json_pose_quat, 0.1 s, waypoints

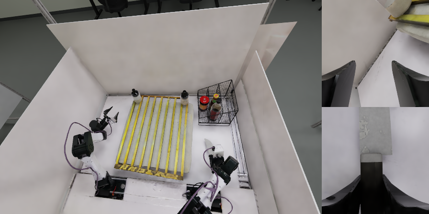R 194 -380 42, 65 13 -75, 22 -98 2, 32. L 512 361 134, 82 -56 6, -33 -57 -75, 60. Camera -12 -196 1064, 51 17 -84, 9 -99 -14
{"right": {"position": [0.194, -0.380, 0.042], "rotation": [0.032, -0.929, -0.105, -0.353], "gripper": 0.032}, "left": {"position": [0.512, 0.361, 0.134], "rotation": [0.093, -0.512, 0.455, -0.723], "gripper": 0.060}}

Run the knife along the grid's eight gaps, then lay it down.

{"right": {"position": [0.196, -0.374, 0.024], "rotation": [0.049, -0.922, -0.118, -0.364], "gripper": 0.000}, "left": {"rotation": [0.091, -0.510, 0.459, -0.722]}}
